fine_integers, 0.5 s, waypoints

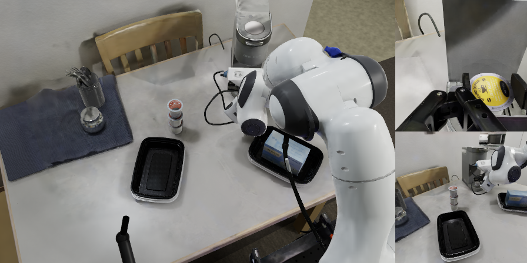R 724 -168 89, 80 -45 -40, -50 -87 -1, 49. Camera -49 413 1159, 50 -25 -83, -45 -89 0
72446,-16801,8950,23357,-6274,15324,4946

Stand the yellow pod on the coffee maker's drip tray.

72396,-16786,8578,23395,-6306,15263,6617
